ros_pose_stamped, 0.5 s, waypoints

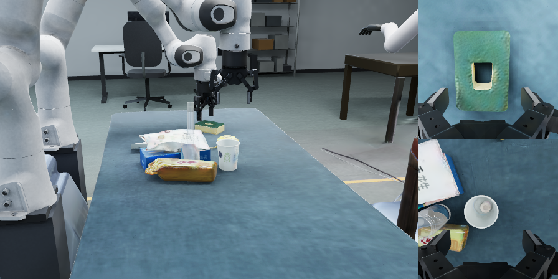R 579 -93 215, -1 1 -100, 99 -13 -1, 85. L 573 341 58, 0 -1 -100, -68 -73 1, 85. Camera 278 -1250 477, 18 93 -30, 98 -19 0
right_pose: {position: {x: 0.5789, y: -0.0929, z: 0.2152}, orientation: {x: -0.753, y: -0.658, z: 0.000, w: 0.005}}
right_gripper: {position: 0.0849}
left_pose: {position: {x: 0.5732, y: 0.3408, z: 0.0575}, orientation: {x: 0.931, y: -0.366, z: -0.001, w: 0.004}}
left_gripper: {position: 0.0845}

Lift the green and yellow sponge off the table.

left_pose: {position: {x: 0.5746, y: 0.3442, z: 0.0249}, orientation: {x: 0.931, y: -0.366, z: 0.001, w: -0.001}}
left_gripper: {position: 0.0596}
